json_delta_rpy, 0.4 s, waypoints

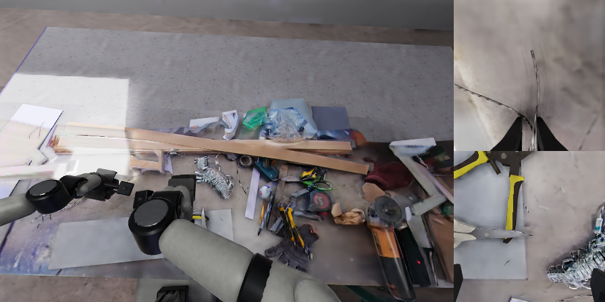R 296 -177 160, -2 1 -100, 100 -1 -2, 89. L 376 123 12, 0 1 -100, -98 21 0, 10. Camera 235 -278 691, 39 -4 -92, -4 -100 3

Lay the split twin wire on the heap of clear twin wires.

{"left": {"position": {"x": 0.2, "y": -1.5, "z": -0.7}, "rotation": {"roll": -0.2, "pitch": 0.0, "yaw": -0.5}}}
